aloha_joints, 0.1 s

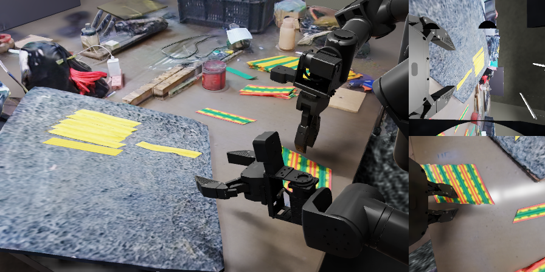R joints -56 -46 90 -134 -140 -10 -87, 251 -84 42, 1 0 -100, -16 -99 0, 35. L joints 48 14 10 -142 14 15 -3, 372 245 135, 95 -12 -28, -13 -99 -3, 108. Camera 6 847 701, 44 -70 -56, -85 -53 0
[0.833, 0.241, 0.181, -2.486, 0.237, 0.267, -0.052, 1.00, -0.985, -0.804, 1.569, -2.340, -2.449, -0.171, -1.526, 0.32]

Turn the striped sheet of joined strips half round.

[0.833, 0.241, 0.181, -2.486, 0.237, 0.267, -0.052, 1.00, -0.988, -0.804, 1.573, -2.340, -2.449, -0.172, -1.524, 0.31]
